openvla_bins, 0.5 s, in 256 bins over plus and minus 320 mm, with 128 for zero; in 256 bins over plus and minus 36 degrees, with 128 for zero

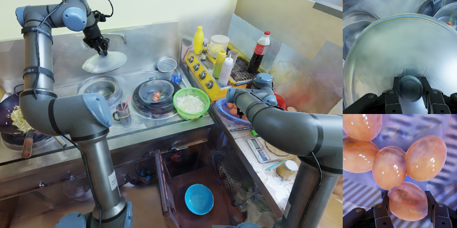R 462 30 1082, 0 67 74, 97 19 -17, 47. L -369 -331 923, 5 47 88, 98 16 -14, 30. Camera 859, 0 -67 -74

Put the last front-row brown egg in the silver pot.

109 102 109 136 123 127 72 128 128 128 128 128 128 1
